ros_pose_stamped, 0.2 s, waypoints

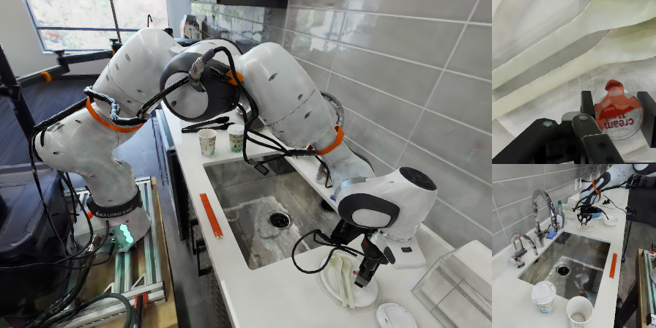R 585 -386 23, 0 -1 -100, 88 48 0, 35. Camera 126 -602 628, 33 76 -56, 93 -36 6
pose: {position: {x: 0.5852, y: -0.3865, z: 0.0227}, orientation: {x: 0.509, y: 0.861, z: -0.002, w: 0.004}}
gripper: {position: 0.0349}

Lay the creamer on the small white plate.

pose: {position: {x: 0.5824, y: -0.3845, z: 0.0249}, orientation: {x: 0.510, y: 0.860, z: -0.001, w: 0.000}}
gripper: {position: 0.0250}
